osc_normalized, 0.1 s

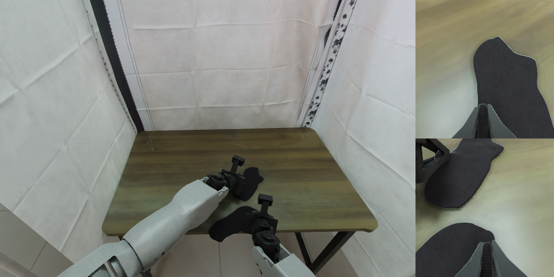R 557 -113 27, 81 -11 -57, -19 -98 -8, 9. L 722 -69 25, 63 -52 -58, -60 -80 7, 9. Base. Camera 155 58 720, 77 1 -64, 1 -100 -1

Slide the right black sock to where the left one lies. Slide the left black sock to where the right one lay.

[0.026, -0.060, 0.023, -0.015, -0.017, -0.027, 1.00, 0.000, 0.006, -0.006, 0.001, 0.006, 0.003, -0.02, 0.000, 0.000, 0.000]
